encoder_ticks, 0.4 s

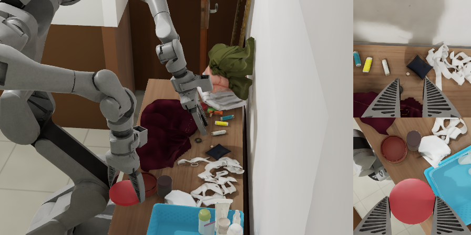R joints 72 -70 -158 -112 37 -50 55, 426 -406 153, 0 1 -100, 91 -42 0, 109. L joints -27 28 118 -95 -156 7 53, 610 38 99, 40 -7 -91, 7 -99 10, 59. Camera 787 -1484 1261, -15 79 -59, 98 18 0
2869,1247,252,774,2468,1480,2674,109,1738,2368,3388,969,278,2126,2651,59

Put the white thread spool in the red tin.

2869,1247,252,774,2468,1480,2675,84,1651,2361,3466,1003,188,2090,2699,60
